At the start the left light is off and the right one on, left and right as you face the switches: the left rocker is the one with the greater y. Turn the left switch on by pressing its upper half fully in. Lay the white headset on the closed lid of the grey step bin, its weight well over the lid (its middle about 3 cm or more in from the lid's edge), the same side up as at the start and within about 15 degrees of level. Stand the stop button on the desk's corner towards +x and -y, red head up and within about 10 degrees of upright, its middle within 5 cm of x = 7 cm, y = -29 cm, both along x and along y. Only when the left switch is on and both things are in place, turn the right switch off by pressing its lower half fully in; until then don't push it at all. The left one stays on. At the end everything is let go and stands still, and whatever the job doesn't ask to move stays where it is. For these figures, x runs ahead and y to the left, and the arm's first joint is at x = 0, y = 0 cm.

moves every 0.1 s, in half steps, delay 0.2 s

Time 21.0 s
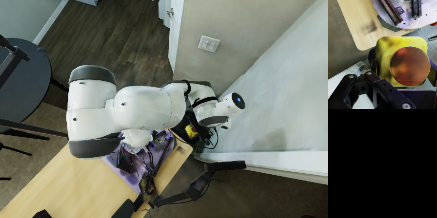C574 R546714278471594484450500587071e464588269

R503536488
R500544479500498500490
R495570474
R500548484
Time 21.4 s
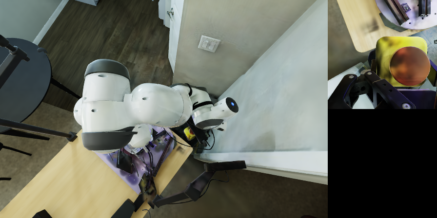C574 R545725276471594482448500585071e472587273

R501536482
R497540472
R492564462
R498542479
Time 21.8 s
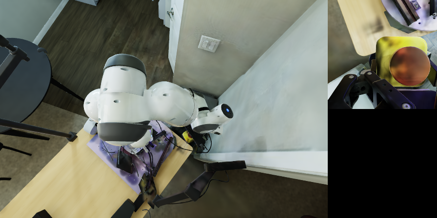C574 R544736272471594482447500585071e481588277

R494528476
R488530461
R483544448
R493530467
